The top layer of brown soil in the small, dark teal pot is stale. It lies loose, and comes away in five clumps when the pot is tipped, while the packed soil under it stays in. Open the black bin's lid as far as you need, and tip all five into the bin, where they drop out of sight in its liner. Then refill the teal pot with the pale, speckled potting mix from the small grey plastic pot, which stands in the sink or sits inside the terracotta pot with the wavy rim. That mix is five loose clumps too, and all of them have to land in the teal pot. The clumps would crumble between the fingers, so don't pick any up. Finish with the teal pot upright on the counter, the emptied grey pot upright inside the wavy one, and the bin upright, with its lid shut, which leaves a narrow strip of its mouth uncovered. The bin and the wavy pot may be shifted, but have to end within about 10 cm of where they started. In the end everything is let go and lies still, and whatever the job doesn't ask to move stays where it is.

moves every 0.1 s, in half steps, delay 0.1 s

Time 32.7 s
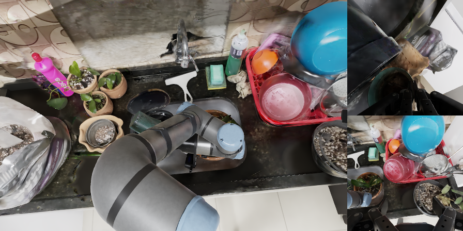C565 R596628304503589545600497498087 L463700316401503514487438422006

L509500495504500513493
L509498495504500513493
L507498495504500513493
L505500495503500508493
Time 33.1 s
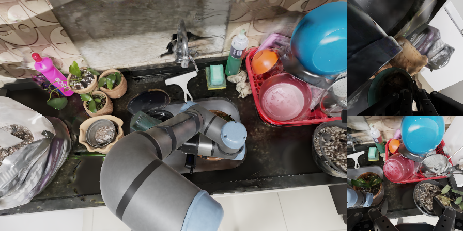C565 R596628304503589545600497498087 L464700316401498514490440421006

L505500497501500506493
L503502496
hold
hold
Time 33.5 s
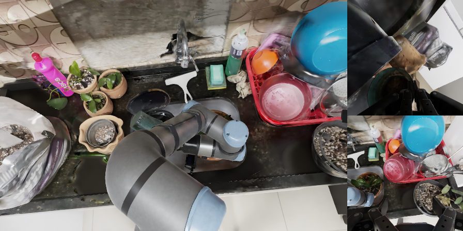C565 R596628304503589545600497498087 L464700316401495514492440420006

hold
hold
hold
hold
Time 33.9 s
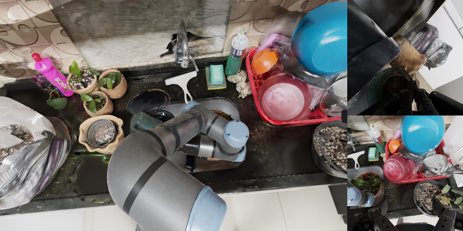C565 R596628304503589545600497498087 L464700316401495514492440421006

hold
L501494494515496494493
L502488488530492486493
L503484480543488482493
L503480476554486477493
L504482472558484476493
